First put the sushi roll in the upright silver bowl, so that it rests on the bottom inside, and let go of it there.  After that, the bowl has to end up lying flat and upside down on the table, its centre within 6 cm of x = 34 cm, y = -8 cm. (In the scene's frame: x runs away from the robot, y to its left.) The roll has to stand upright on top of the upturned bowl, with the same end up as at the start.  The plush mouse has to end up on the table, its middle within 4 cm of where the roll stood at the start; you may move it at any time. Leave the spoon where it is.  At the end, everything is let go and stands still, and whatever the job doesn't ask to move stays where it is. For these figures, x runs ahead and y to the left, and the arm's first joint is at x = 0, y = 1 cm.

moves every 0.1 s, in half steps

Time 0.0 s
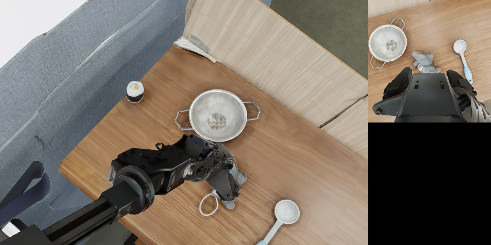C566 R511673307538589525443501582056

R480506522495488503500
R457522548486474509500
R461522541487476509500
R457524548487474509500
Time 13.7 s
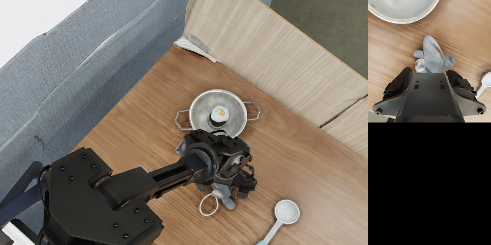C566 R513699309504600502402503522054

R497512496498498502494
R496506499498500502488
R496506499498502502488
R496506499498502502488
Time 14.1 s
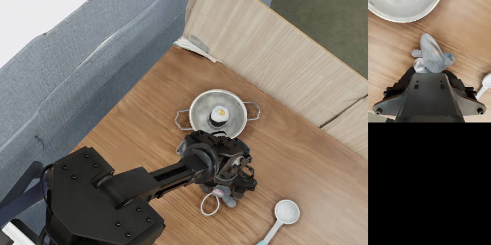C566 R513699309504600502402503521042

R498504498498502502488
R498504498498500502488
R498502500500500500488
R500500500500500500488
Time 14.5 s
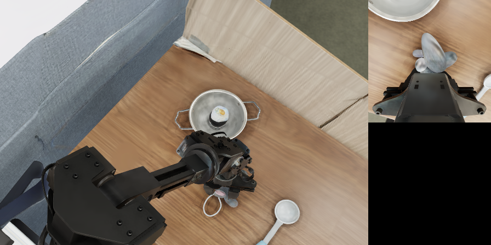C566 R513700308503600501402503521027

R498502500500500500488
R498502500500500500494
R500500500500500500494
R500482500500500500494
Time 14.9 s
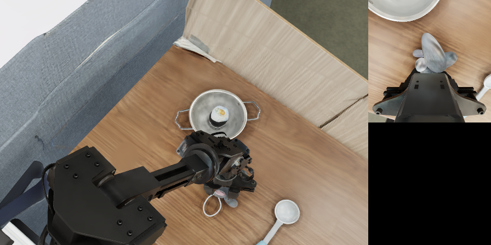C566 R513700308503600501402503521027

R500464500500500500504
R492444512
R484432522
R490450522
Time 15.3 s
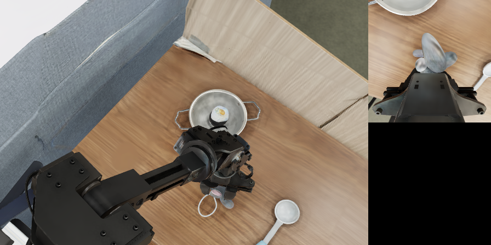C566 R511694307500600498403500523027

R496476511
R500490508
R499492506
R499492504
R501492506
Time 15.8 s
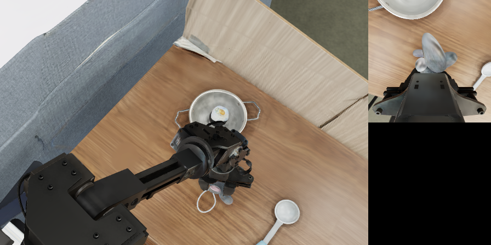C566 R511692308500600498403501523027

R499494504
R501494504
hold
hold
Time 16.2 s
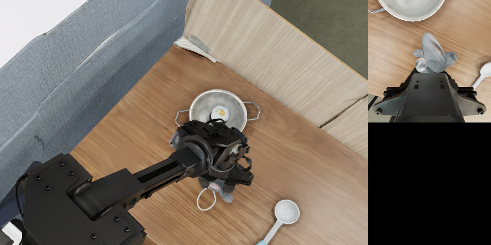C566 R511692308501600499403501523027

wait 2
R478500521500510500500
R460498543500520500500
R455496550500514500500
R451498551500514500500
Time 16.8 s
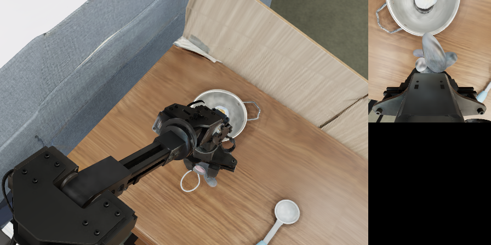C566 R505691315501600500406501534027

R449500551500518500500
R451500551500518500500
R448500554500516500500
R448500554498518500500
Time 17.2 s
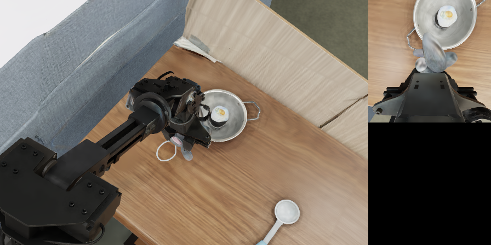C566 R495688327502600502414501552027

R449506551498518502500
R447506552498516502500
R447506552498518500500
R449504549498516500500
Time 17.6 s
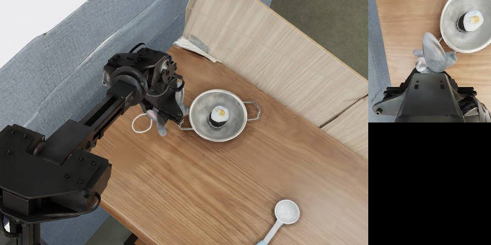C566 R486687337502600502423500564027

R447516550498518500500
R452524547498520500500
R457528539496514503500
R470522523498508500500
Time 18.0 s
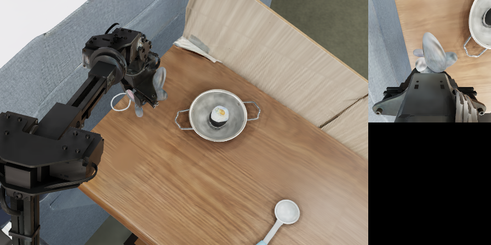C566 R477689346501600502432499574027

R487528509498506500500
R495534503498506500500
R498538502498508500500
R498534500498506500500
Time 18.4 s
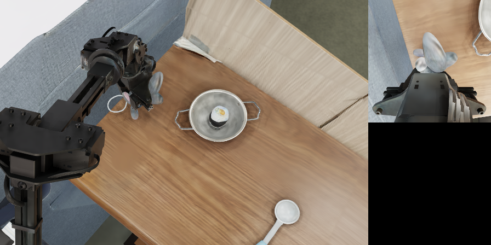C566 R476694347501600501436500577027

R498528500
R498524500
R500522500
R500522500
